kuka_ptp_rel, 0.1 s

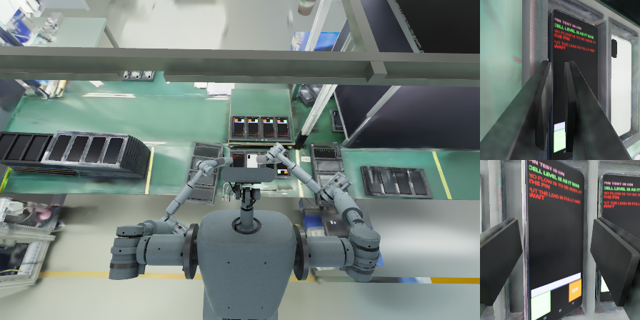R joints -4 79 37 -78 17 88 46, 566 -178 64, 35 -13 -93, 0 -99 14, 56. L joints -144 -93 124 -89 -17 57 -38, 568 76 42, 40 -54 -74, -1 -81 59, 9. Camera -21 24 1359, 42 0 -91, 1 -100 1

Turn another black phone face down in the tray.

R: PTP_REL {A1 0.11, A2 -0.65, A3 0.24, A4 -0.89, A5 0.32, A6 0.69, A7 -0.26}
R: GRIP(55.1)
L: PTP_REL {A1 0.01, A2 0.01, A3 -0.01, A4 0.07, A5 -0.02, A6 -0.08, A7 0.04}
L: GRIP(9.7)
